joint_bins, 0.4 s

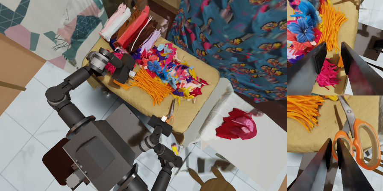R joints 147 -99 21 105 31 -117 -110, 367 -116 114, 43 7 -90, 25 -97 4, 10. L joints -154 -81 129 -112 -65 122 -6, 402 227 282, 18 -29 -94, -94 -33 -8, 26. Camera 279 -21 1152, 10 12 -99, 73 -69 -1

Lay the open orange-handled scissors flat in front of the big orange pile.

125 133 123 146 119 130 129 0 134 119 130 131 133 124 140 77
